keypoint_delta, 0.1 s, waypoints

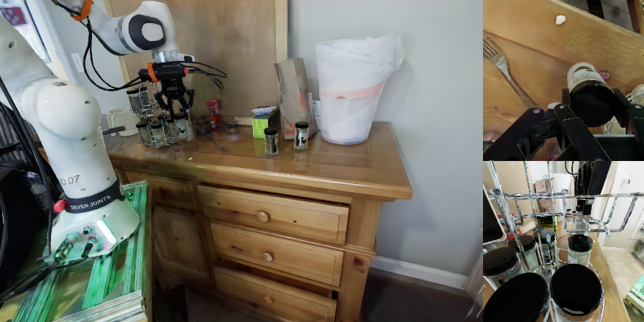R -248 220 830, -1 100 2, -100 -1 4, 45. Camera 357, -5 45 89, 99 10 0

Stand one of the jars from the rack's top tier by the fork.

R506553504463499497543501493
